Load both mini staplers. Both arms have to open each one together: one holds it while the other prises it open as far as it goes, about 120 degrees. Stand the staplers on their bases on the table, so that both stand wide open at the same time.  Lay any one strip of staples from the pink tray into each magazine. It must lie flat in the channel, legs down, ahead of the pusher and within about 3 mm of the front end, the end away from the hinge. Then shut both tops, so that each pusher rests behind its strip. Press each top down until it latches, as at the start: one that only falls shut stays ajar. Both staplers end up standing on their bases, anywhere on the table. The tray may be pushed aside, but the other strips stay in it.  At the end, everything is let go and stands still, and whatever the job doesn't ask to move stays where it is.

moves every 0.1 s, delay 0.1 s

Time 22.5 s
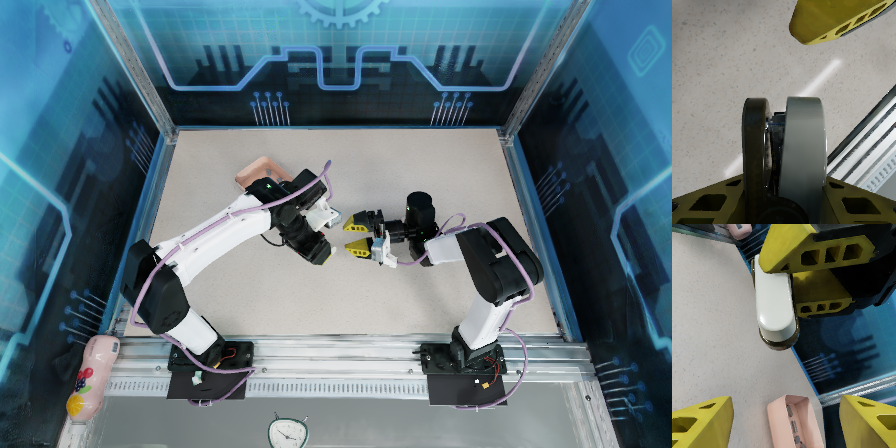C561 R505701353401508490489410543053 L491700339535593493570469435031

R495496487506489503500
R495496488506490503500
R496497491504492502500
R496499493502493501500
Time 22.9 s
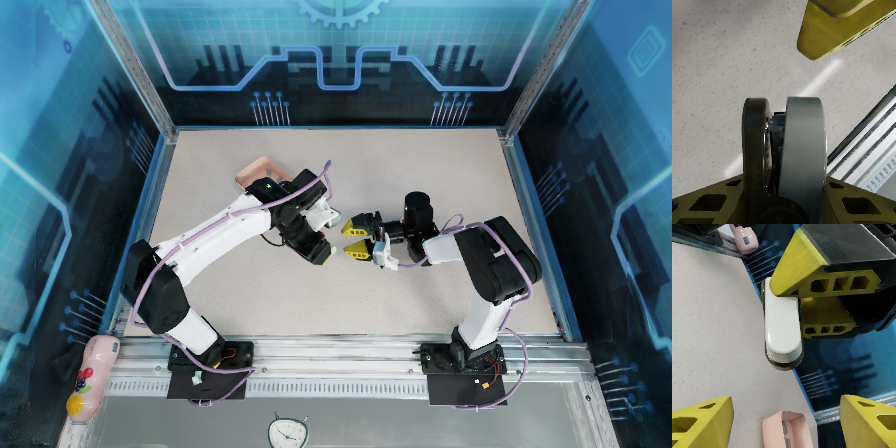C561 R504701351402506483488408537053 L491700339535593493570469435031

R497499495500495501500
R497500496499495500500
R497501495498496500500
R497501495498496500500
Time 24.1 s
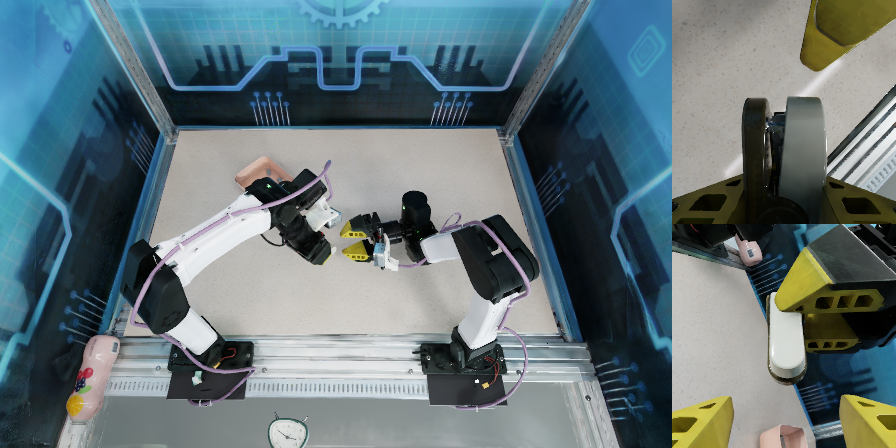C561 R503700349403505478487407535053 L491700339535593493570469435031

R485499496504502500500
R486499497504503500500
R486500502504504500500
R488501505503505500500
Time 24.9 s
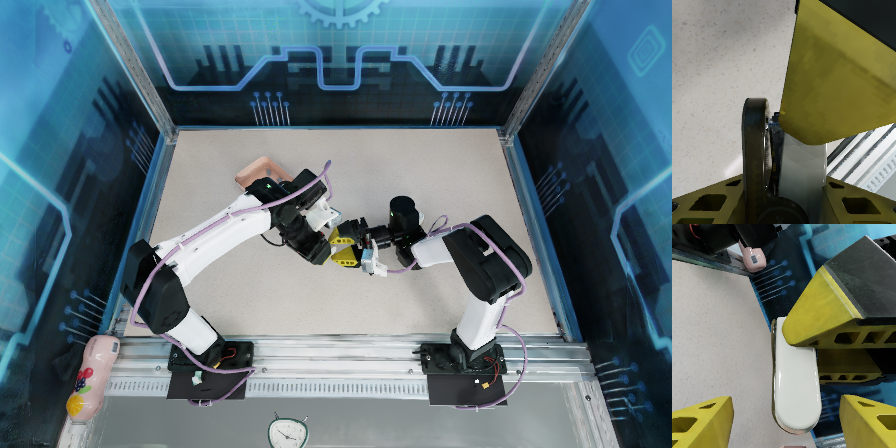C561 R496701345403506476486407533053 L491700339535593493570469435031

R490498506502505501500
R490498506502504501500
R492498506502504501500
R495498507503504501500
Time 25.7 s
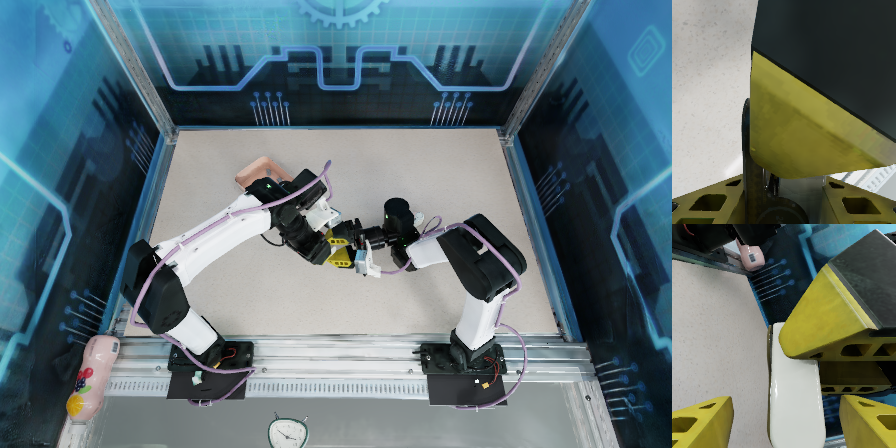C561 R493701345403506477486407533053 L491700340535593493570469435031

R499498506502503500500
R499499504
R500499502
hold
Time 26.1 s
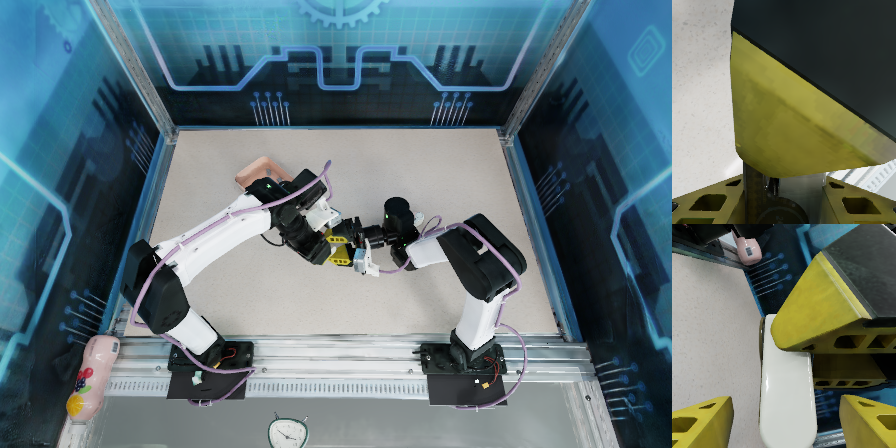C561 R492701346402506479487406532053 L491700340535593493570469435031

hold
hold
hold
R501500499500500500460
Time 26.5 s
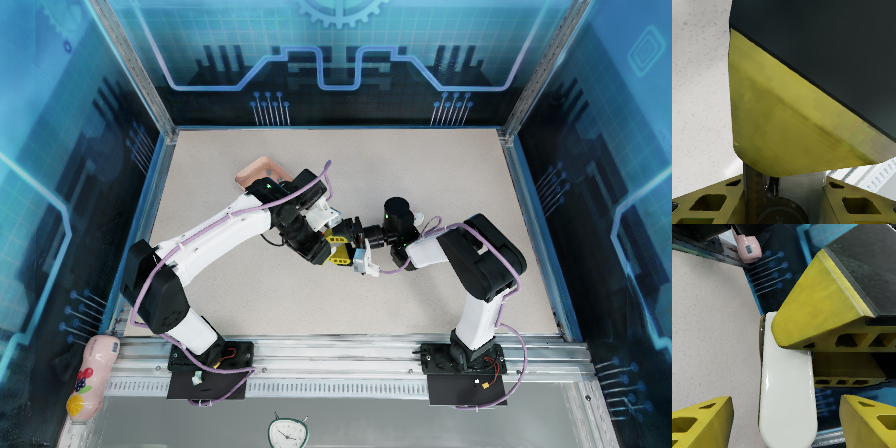C561 R492701347402506479488406531053 L491700340535593493570469435031

R501499499500500500460
R501499500500500500466
R501500499499500500474
R501500500499500500474
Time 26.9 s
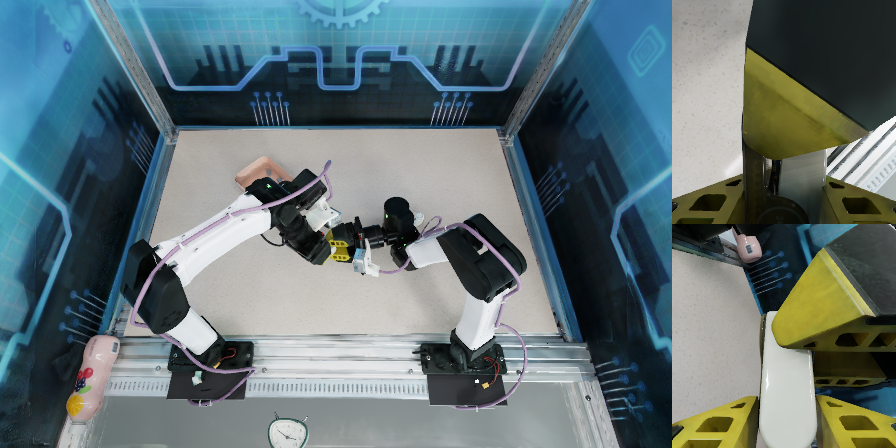C561 R492701347402506479488406531027 L491700340535593493570469435031

R500500500499501500474
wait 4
L500500499500500500524
L500500499500500499524
L500500499500500499515
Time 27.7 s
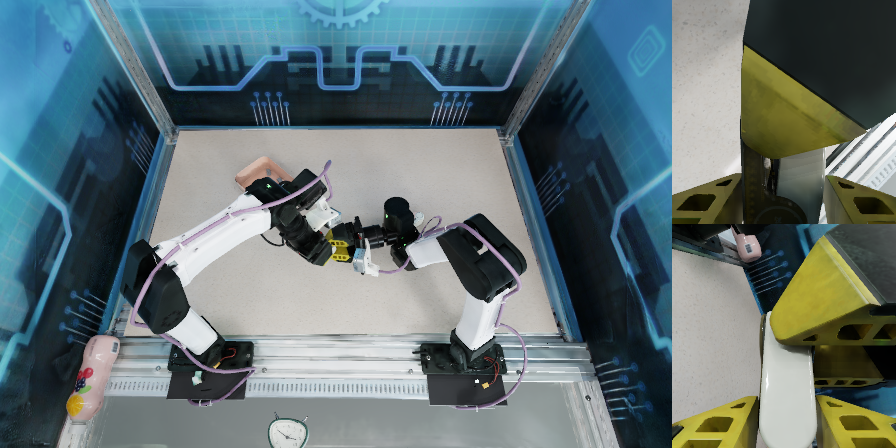C561 R492701347402506480488406532027 L491700340535593493570469435046

R501500498
R501499498
R501499498
R500499499
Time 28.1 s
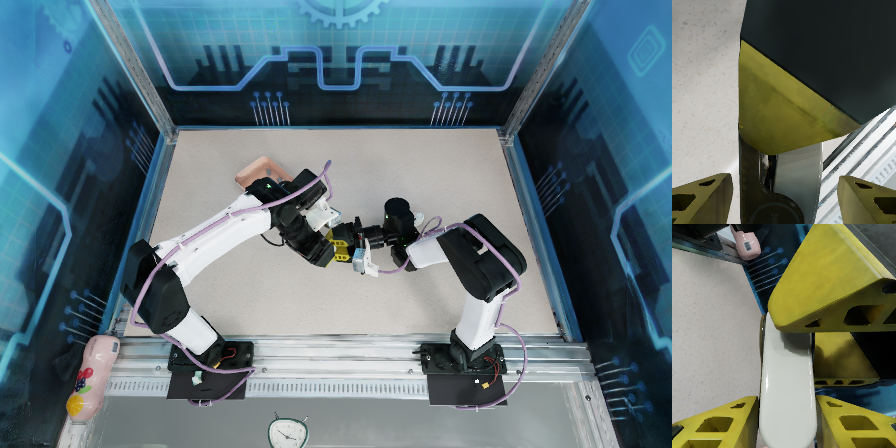C561 R492701347402506481488406533027 L491700340535593493570469435054

hold
L496491499
L492482500
R501499499501501500490 L489470500501497497500
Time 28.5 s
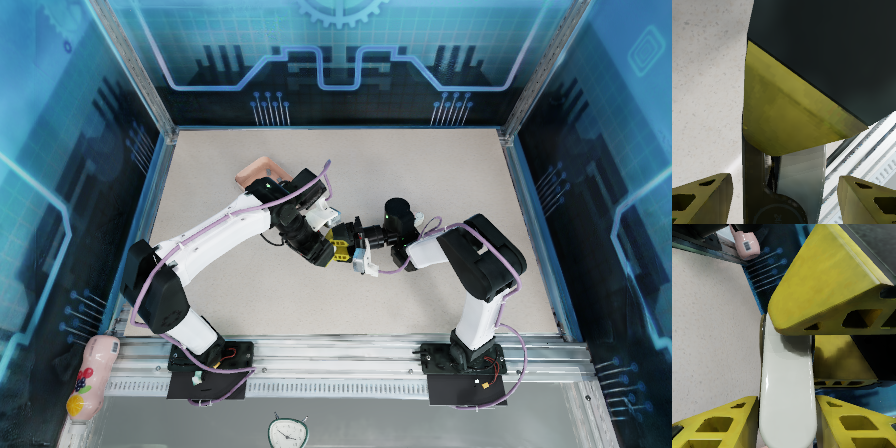C561 R492701347402506481488406533027 L490700340535593493570469436054

R502498499502504500490 L488459500503495493500
R504496500503508499490 L491462497505491487500
R505492502505511500490 L493470494505487483500
R504490504506513500490 L497482492504485481500
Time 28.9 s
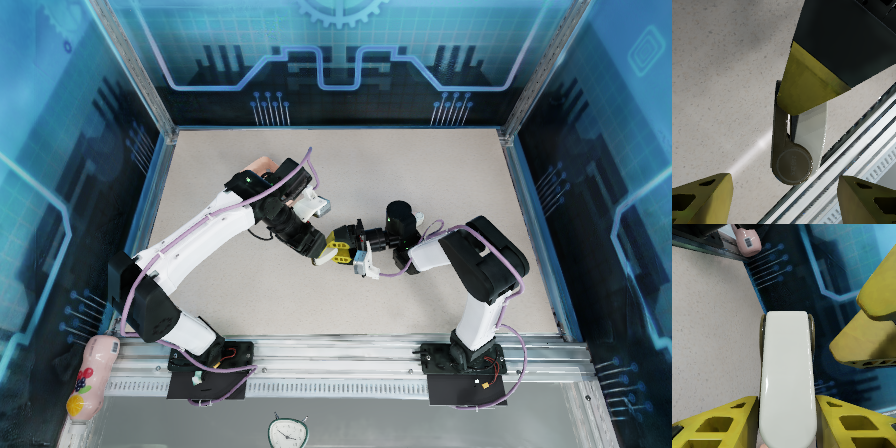C561 R493701346401507485488406533027 L486691341541591500573467440054

R504492505505515499490 L502491496504484479500
R504494506505516498490 L508492502505483477500
R504493507505516498490 L511489506506482475500
R505495508504516498490 L513486507506482474500
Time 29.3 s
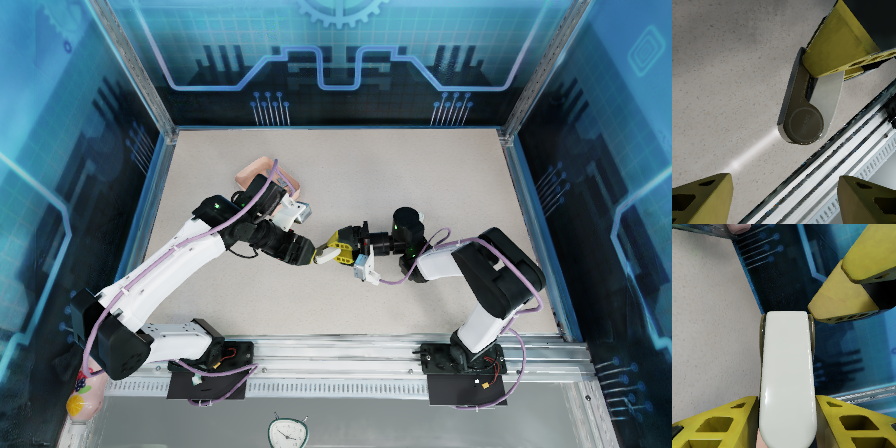C561 R495698346400507497492405530027 L482690336554584509576456452054

R505498508503517497490 L514485508506482473500
R505500507502517497490 L514485508505482472500
R506499508502517497490 L514485509505482472500
R506498509503517497490 L516483509504482471500
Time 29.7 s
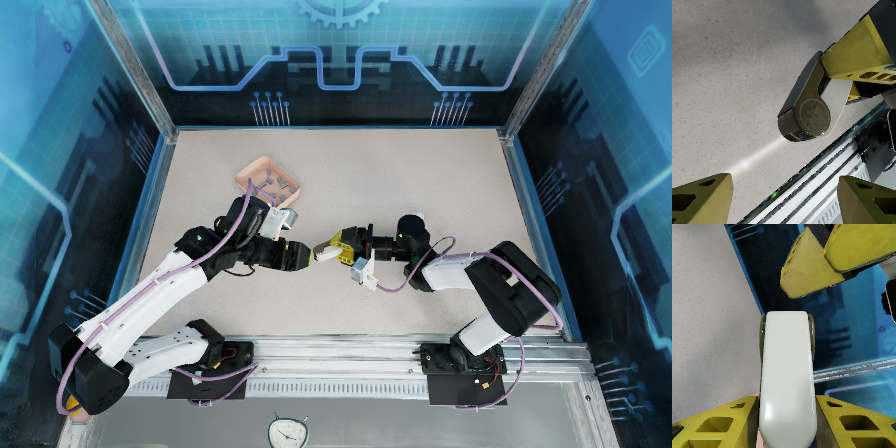C561 R497696346401508511495404527027 L482691335567571522574442465054

R507498509503517497490 L517481508504482471500
R507497508503517497490 L518481508504482471500
R508498508503517497490 L517480509504481472500
R508497509503518497490 L517479511503480472500
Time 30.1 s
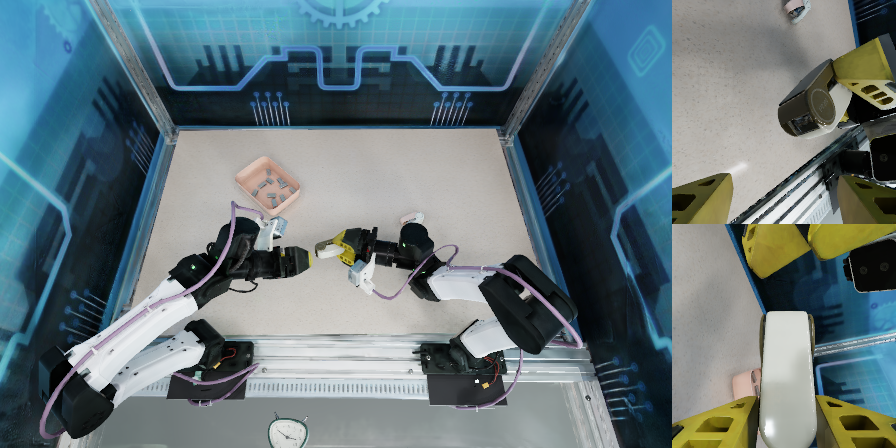C561 R499695346404509525497403525027 L484693333576556533564426479054

R508498510503518497490 L516478512502480471500
R508498510503518497490 L516476512501479470500
R509498510504518497490 L516475512501479470500
R510497510504518497490 L516472513500478469500
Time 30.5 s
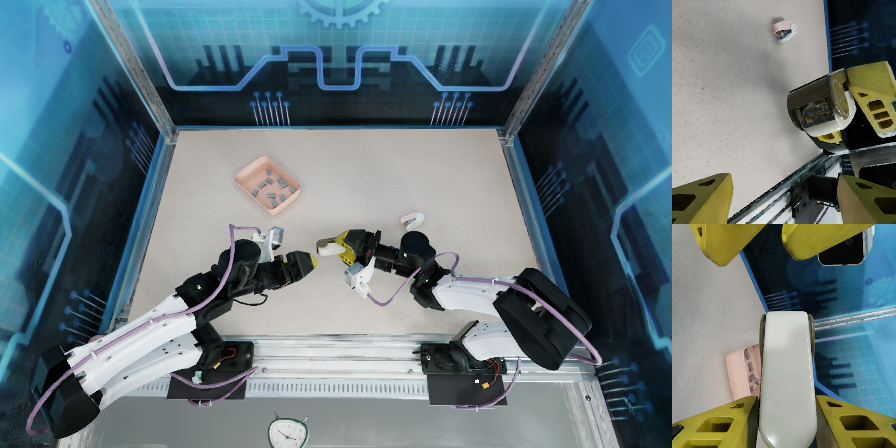C561 R500693347408510539499403523027 L487695332579544543551415492054

R511496509504518497490 L515470514499478469500
R511495510504518497490 L513470515498478470500
R510495509504517498490 L511471514498479471500
R509497509503515498490 L508475513498482475500
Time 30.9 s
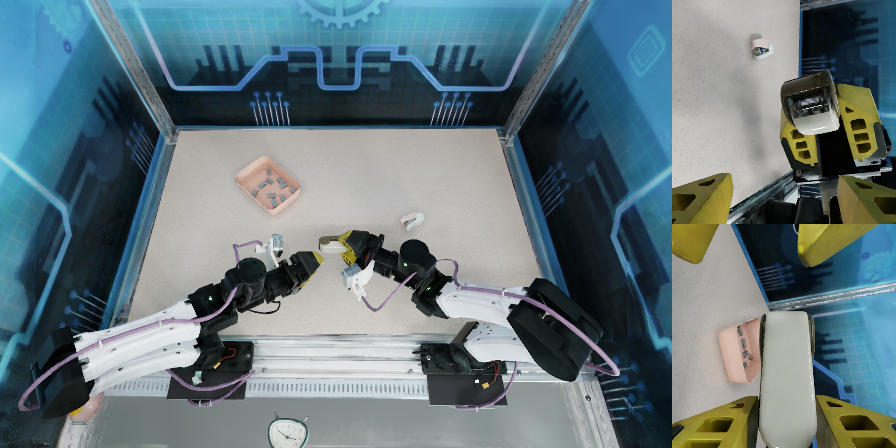C561 R502692347415510551500402520027 L492694333578530555533406504054

R509497509503514498490 L507475511498483476500
R510495508504514498490 L507474510497483476500
R508494507504510499490 L505475508499487479500
R507495506503509499490 L502478508499489482500
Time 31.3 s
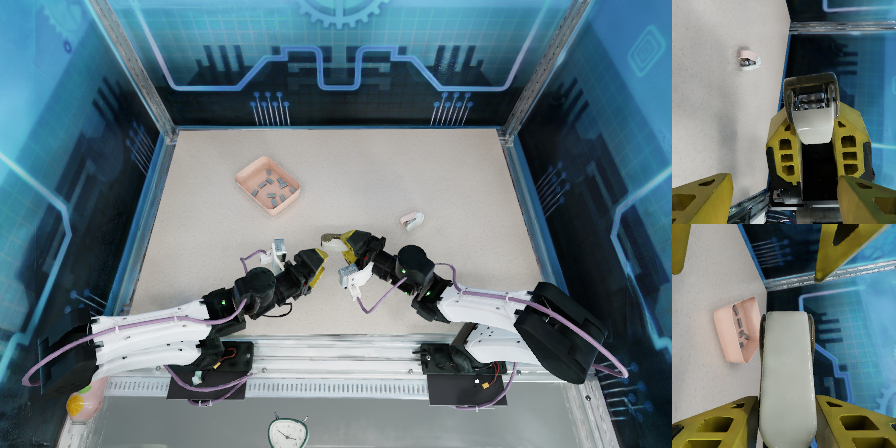C561 R503692348421511561501402518027 L495693334574523563519403513054

R506495506503508499490 L501479507500490484500
R504496504503506499490 L502482504501493488500
R503495503503504500490 L502485502502495490500
R503495503502503500490 L500485503502496492500
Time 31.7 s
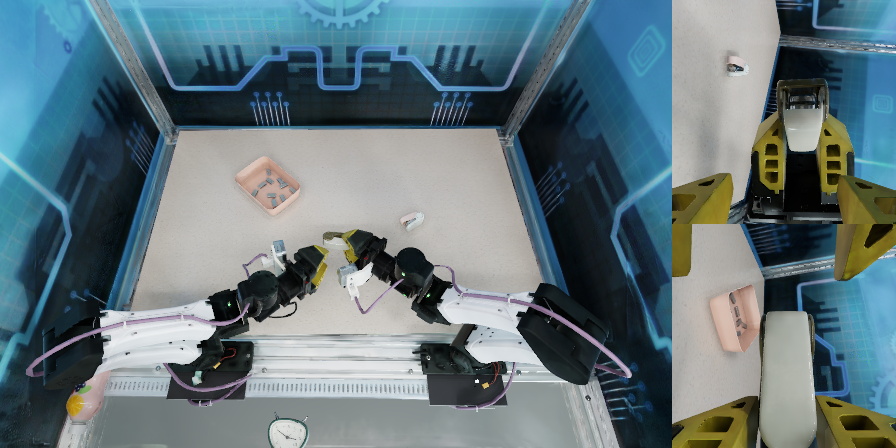C561 R504692349425511565501402517027 L496692336571519568510402517054

R502495502502502500490 L501486502503498493500
R502494502 L501488501502498494500
R501494501 L501488501503498494500
R500496501 L501490500502499495500
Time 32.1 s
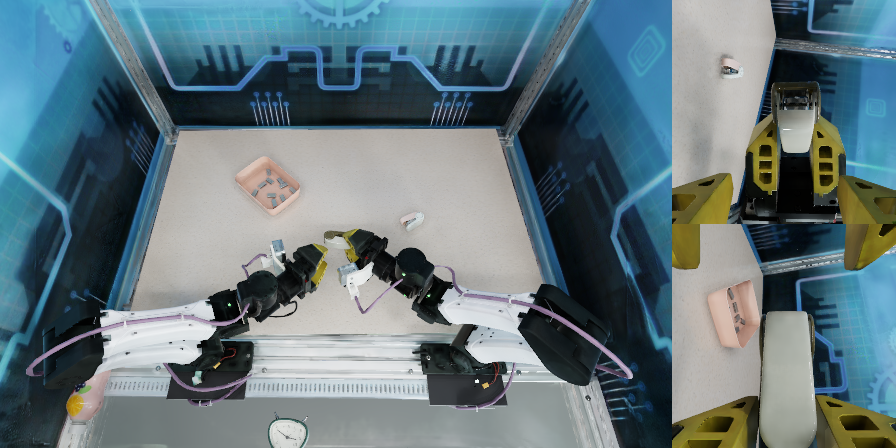C561 R505692349426511566501401516027 L495690336571517569507402517054

R499497501 L501492500502499496500
R499498501 L500495500501500497500
R499498500 L500498500
R499498500
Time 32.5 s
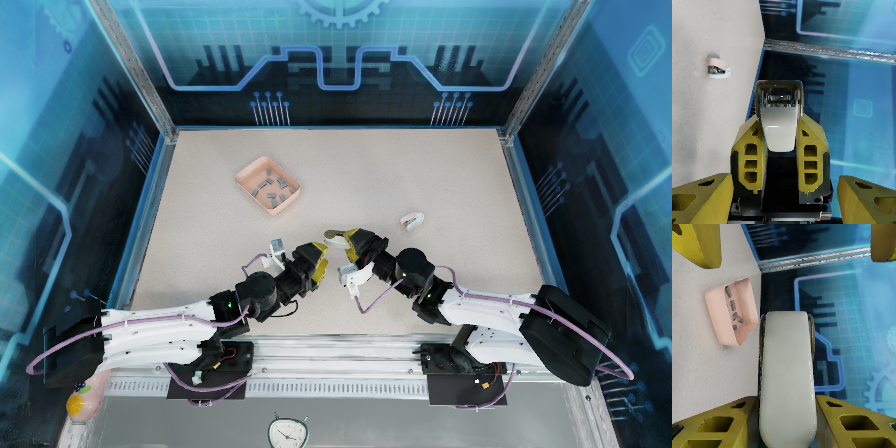C561 R505691350426510567500401516027 L496688336570512570503401515054

R499498500
R499498501
R499498501
R499498500
R499498500
R499498501
R499498501
R499498500
R499498500 L507503504
R499498501 L512505509498499501500
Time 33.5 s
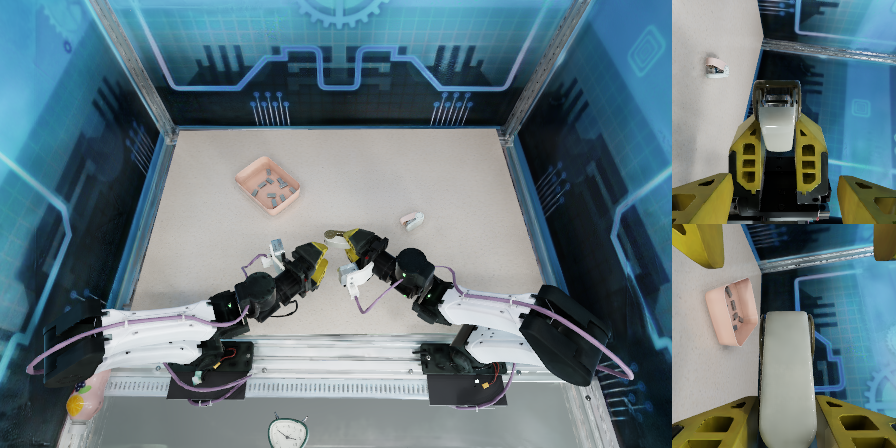C561 R505691349426510567500401516027 L496688336571512570502401515054

R499498500 L511502509
R499498500 L512493511
L513480512502500493500
L515479514503500493500
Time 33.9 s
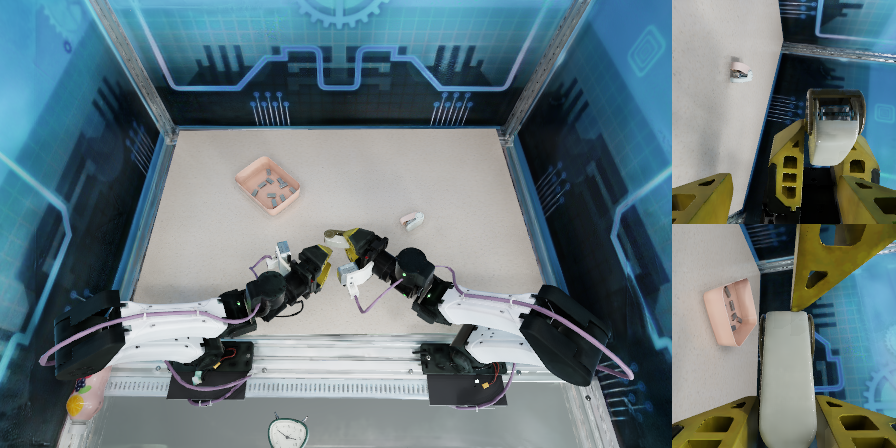C561 R505691350426510567501401515027 L498695338569519570509402519054

L514479512503500493500
L513478510503500494500
L513477510503500494500
L512478511503500494500
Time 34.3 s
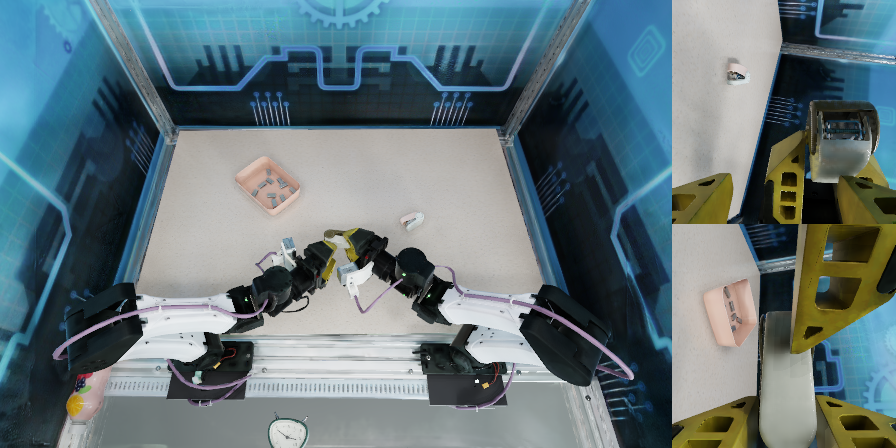C561 R505691350426510567501401515027 L501695341569519570508402519054

L512481511503500494500
L509482510503500495500
R498500498 L507482509503499495500
R497499497 L505481508503499496500
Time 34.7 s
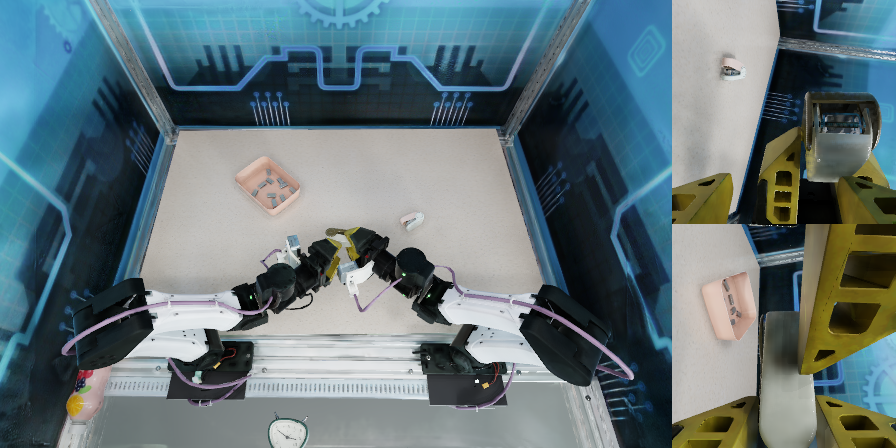C561 R506691350428510569501401515027 L503695341571518568507402519054

R497499497 L505481508503498496500
R497499497 L504481508503498496500
R498500497 L504481508503498496500
R498500497 L502484508503498497500
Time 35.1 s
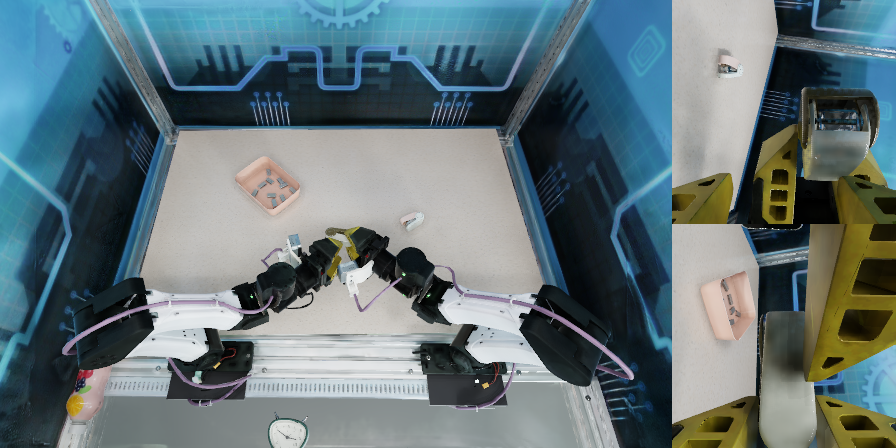C561 R506691351428510569501401515027 L504694342572517568506402518054

R498501497 L500489508502497498500
L499497502
R504501503 L500502499
R504501504500503500490 L500503498
